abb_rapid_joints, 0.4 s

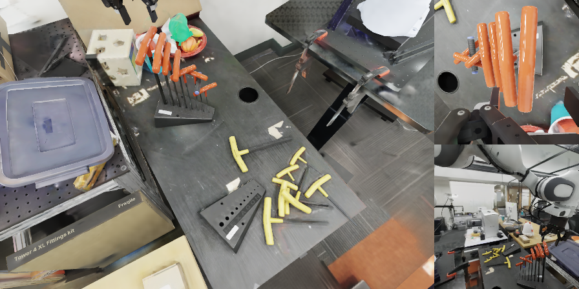R joints -53 45 25 -79 -9 113 112, 594 -359 338, -3 22 -97, 61 -77 -20, 68. Camera 808 145 706, -30 -33 -89, -74 67 0
MoveAbsJ [-52.7,45.5,25.2,-78.5,-9.1,113.1,111.8], vmax, fine, tool0;
g_MoveTo 67.6;

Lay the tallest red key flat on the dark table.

MoveAbsJ [-53.0,46.1,25.3,-81.3,-9.8,116.5,111.5], vmax, fine, tool0;
g_MoveTo 33.0;
